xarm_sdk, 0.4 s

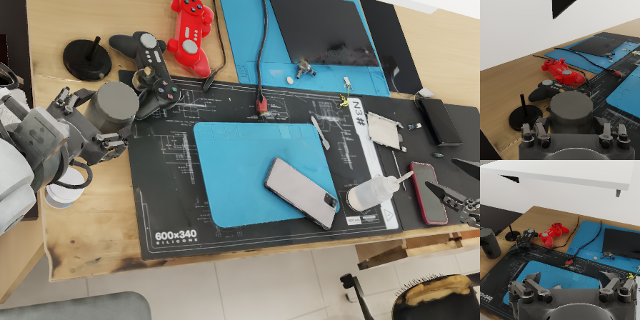R 299 -442 286, 75 32 -58, 40 -92 1, 89. L 472 -11 91, 59 -66 -47, -74 -67 0, 67. Camera 143 207 716, 32 -53 -78, -19 -85 50
right.set_servo_cartesian([298.8, -442.4, 286.3, 179.4, -54.4, 24.0])
right.set_gripper_position(850)
left.set_servo_cartesian([472.4, -10.9, 91.0, 179.5, -62.1, -47.3])
left.set_gripper_position(638)

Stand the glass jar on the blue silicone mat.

left.set_servo_cartesian([469.7, -12.4, 102.2, 179.5, -62.0, -47.2])
left.set_gripper_position(252)
